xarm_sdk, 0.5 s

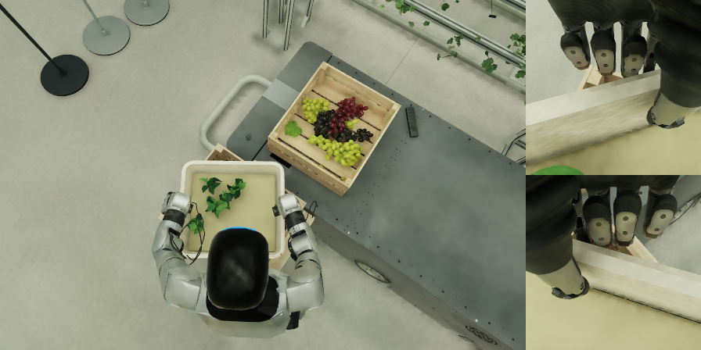R 274 -102 201, 23 62 -75, 19 -78 -59, 23, tips -21 74 140, -21 114 144, -20 81 88, -31 83 81, -48 89 76. L 285 239 204, 23 -47 -85, 13 88 -46, 18, tips 8 77 140, 6 110 140, 11 85 89, 24 88 82, 39 94 78. Camera 19 -35 1418, 29 0 -96, 2 -100 1
right.set_servo_cartesian([273.7, -101.7, 201.2, -141.6, -17.4, 0.2])
right.set_gripper_position(239)
right.move_thumb(-21.2, 74.3, 139.6)
right.move_index(-21.4, 114.3, 143.8)
right.move_middle(-19.9, 80.6, 88.2)
right.move_ring(-31.0, 82.6, 80.5)
right.move_little(-48.1, 89.0, 76.4)
left.set_servo_cartesian([285.3, 238.5, 204.4, -151.8, 15.5, 180.0])
left.set_gripper_position(182)
left.move_thumb(7.6, 77.3, 139.6)
left.move_index(5.9, 110.0, 139.8)
left.move_middle(10.8, 84.5, 89.5)
left.move_ring(24.0, 87.6, 82.4)
left.move_little(39.4, 94.4, 78.5)

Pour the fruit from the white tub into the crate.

right.set_servo_cartesian([275.5, -97.2, 185.6, -140.4, -16.6, -0.1])
right.set_gripper_position(0)
right.move_thumb(-21.1, 73.7, 139.8)
right.move_index(-21.4, 114.4, 143.8)
left.set_servo_cartesian([283.2, 242.5, 188.5, -151.9, 14.1, 180.1])
left.set_gripper_position(0)
left.move_thumb(7.6, 76.9, 139.7)
left.move_index(5.8, 110.2, 139.9)
